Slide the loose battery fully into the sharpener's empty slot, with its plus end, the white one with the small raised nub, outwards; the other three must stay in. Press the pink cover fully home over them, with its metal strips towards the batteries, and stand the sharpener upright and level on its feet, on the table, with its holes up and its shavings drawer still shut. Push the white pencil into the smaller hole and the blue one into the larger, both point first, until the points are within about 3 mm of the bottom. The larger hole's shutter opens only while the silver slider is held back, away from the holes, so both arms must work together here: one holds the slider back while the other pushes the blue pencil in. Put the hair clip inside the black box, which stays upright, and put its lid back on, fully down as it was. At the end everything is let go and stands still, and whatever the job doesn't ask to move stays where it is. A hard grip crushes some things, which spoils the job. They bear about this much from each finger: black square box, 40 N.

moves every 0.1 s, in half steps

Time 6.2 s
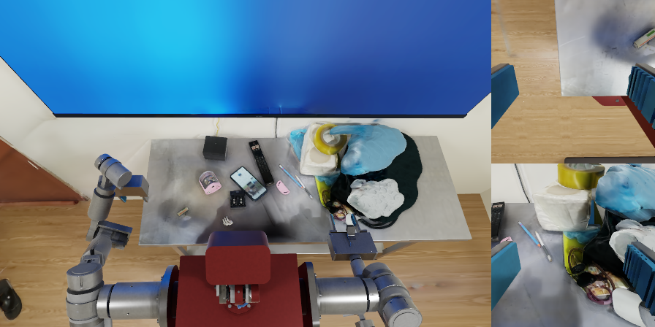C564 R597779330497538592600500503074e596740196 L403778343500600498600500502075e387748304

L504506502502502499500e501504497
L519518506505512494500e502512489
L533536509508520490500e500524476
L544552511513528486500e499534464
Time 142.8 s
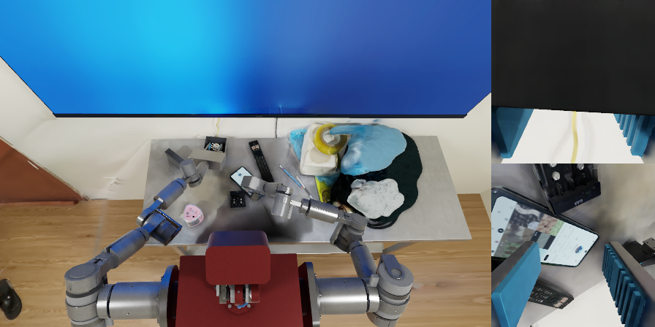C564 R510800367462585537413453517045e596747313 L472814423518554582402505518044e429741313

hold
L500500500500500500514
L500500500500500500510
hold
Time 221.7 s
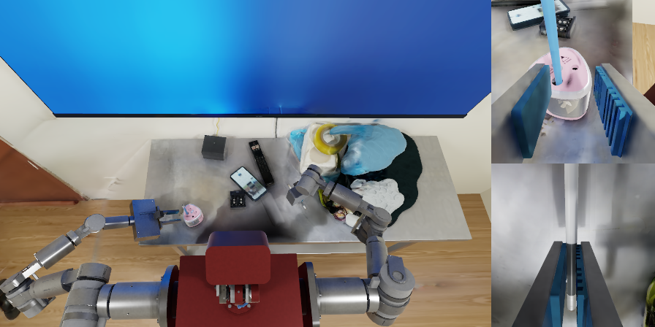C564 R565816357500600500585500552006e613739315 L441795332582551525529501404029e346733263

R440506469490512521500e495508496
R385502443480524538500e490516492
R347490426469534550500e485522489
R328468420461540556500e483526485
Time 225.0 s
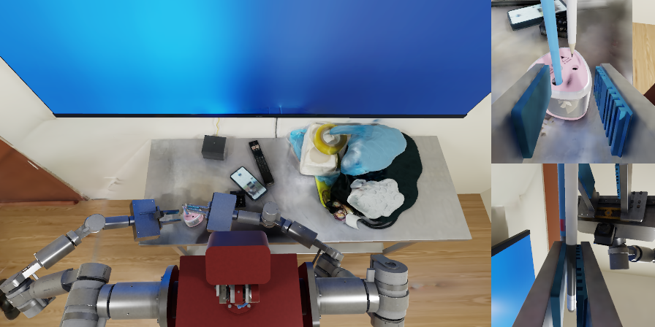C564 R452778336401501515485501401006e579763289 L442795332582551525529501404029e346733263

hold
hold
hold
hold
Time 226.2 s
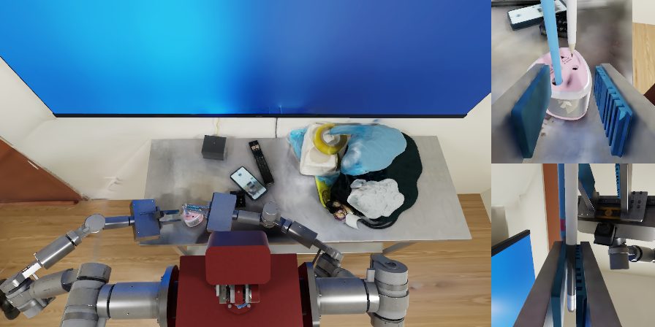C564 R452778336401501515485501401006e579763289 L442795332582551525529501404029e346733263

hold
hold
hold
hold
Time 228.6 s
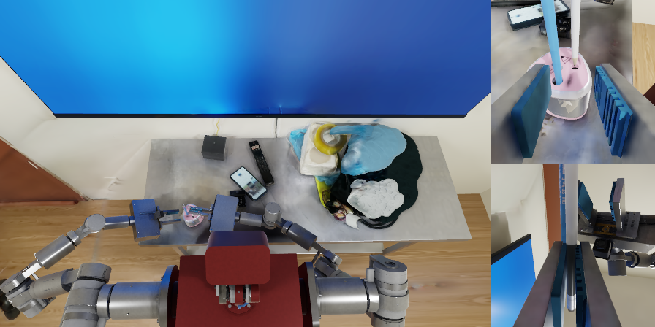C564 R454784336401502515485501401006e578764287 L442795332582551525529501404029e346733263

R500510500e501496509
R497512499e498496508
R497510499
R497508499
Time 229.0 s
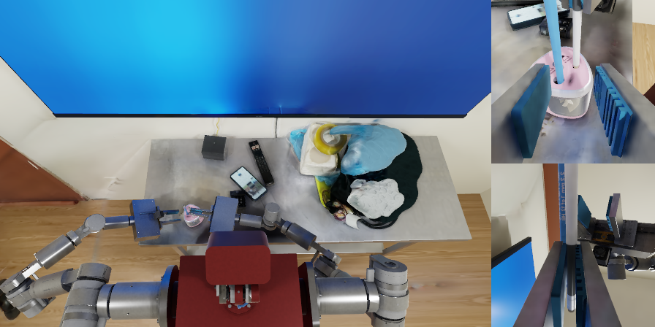C564 R454787335401502515485501401006e577764287 L442795332582551525529501404029e346733263

R497506499
R499508498
R499508498
R498508501
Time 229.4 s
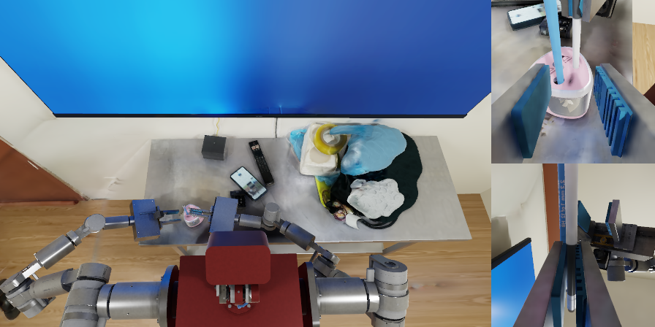C564 R453789335401502515485501401006e575764287 L442795332582551525529501404029e346733263

R500506500
R499504498
R499506498
R500506500e500494510
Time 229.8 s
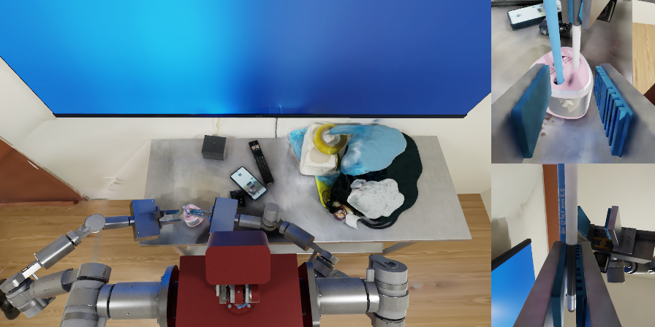C564 R453790335401501515485501401006e574763287 L442795332582551525529501404029e346733263

R500506500e501494512
R498508501
R498508501
R500506500
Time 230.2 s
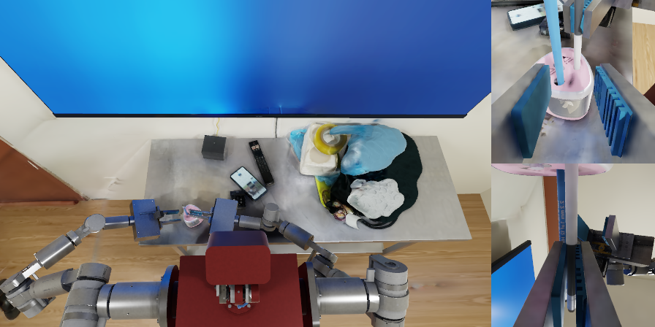C564 R453792335401502515485501401006e574763288 L442795332582551525529501404029e346733263

R500504500
hold
hold
hold
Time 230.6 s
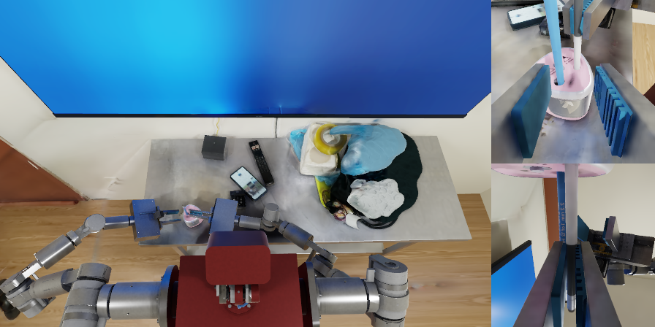C564 R453792335401502515485500401006e573763288 L442795332582551525529501404029e346733263

hold
hold
R500502500500500500514
R500502500500500500513
hold
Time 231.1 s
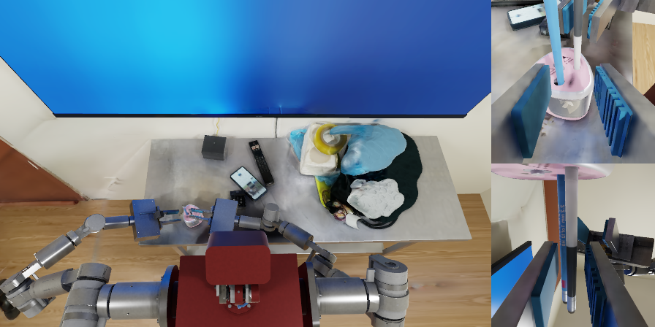C564 R453793335401502515485500401019e573763288 L442795332582551525529501404029e346733263

hold
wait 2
R509498499
R518496497
R520498498
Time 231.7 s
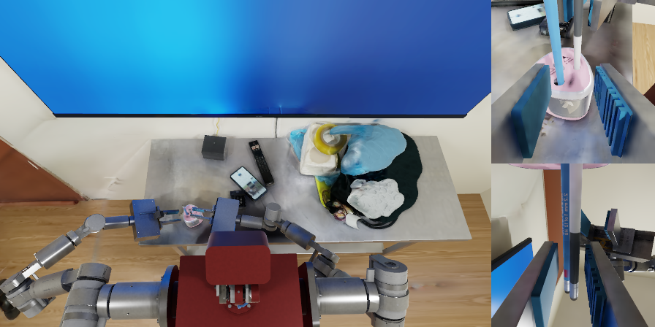C564 R455791335401501515485501401019e576763288 L442795332582551525529501404029e346733263

R518500497
R518492497500500500506
R519484496500500500506
R518486497
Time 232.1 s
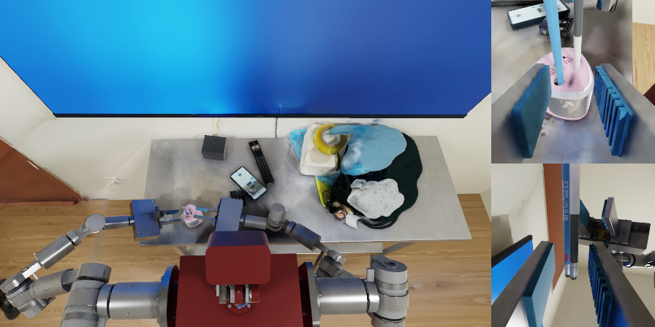C564 R459788335401500515485501401024e582765288 L442795332582551525529501404029e346733263

R517486500499500498506
R519482499500500500506
R518486497
R509494499
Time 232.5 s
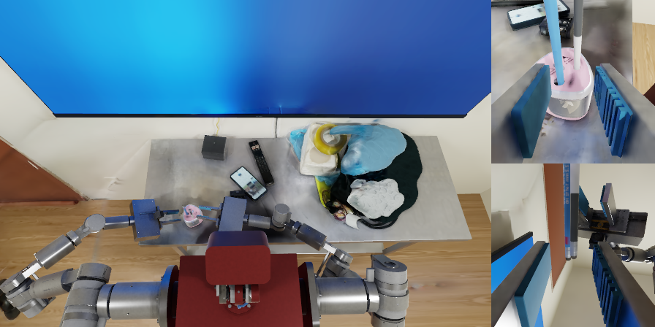C564 R462785334401500515485501401030e587765288 L442795332582551525529501404029e346733263

Re508496509
Re506496508
hold
hold
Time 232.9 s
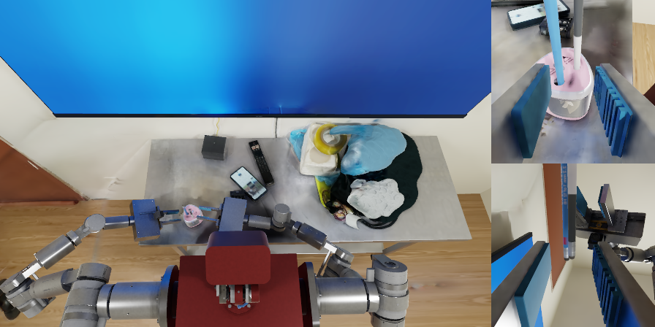C564 R462785334401501515485501401030e588765289 L442795332582551525529501404029e346733263

hold
hold
hold
hold
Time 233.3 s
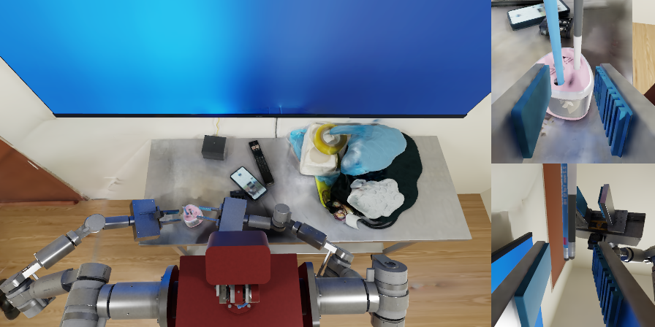C564 R462785334401501515485501401030e588765289 L442795332582551525529501404029e346733263

hold
hold
hold
hold
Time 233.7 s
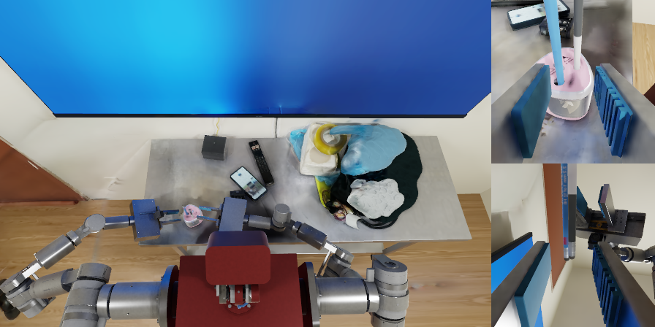C564 R462785334401501515485501401030e588765289 L442795332582551525529501404029e346733263

hold
hold
hold
hold
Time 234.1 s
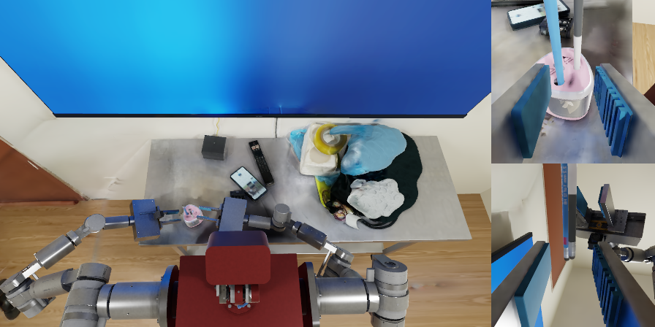C564 R462785334401501515485501401030e588765289 L442795332582551525529501404029e346733263

done
